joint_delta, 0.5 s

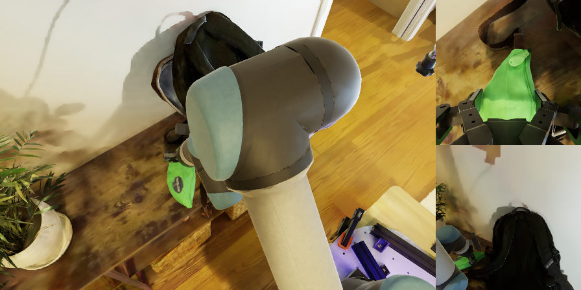R joints -191 -42 121 -194 -83 26, 600 52 363, 43 4 -90, -51 -81 -28, 66. Camera 191 240 1226, 38 -31 -87, -63 -78 0

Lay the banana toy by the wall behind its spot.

R500495501503500500461
